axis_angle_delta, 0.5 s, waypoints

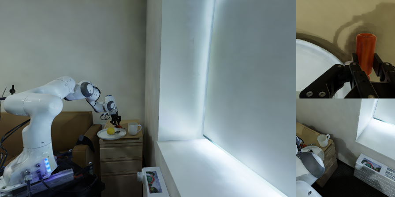R 770 311 -1, 28 -1 -96, 96 -2 28, 29. Camera -217 -832 496, 79 60 -14, 60 -80 0

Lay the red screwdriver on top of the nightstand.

position: 0.9 0.3 -1.3; rotation: 0.30 -0.95 0.02 1.3; gripper: 0.0
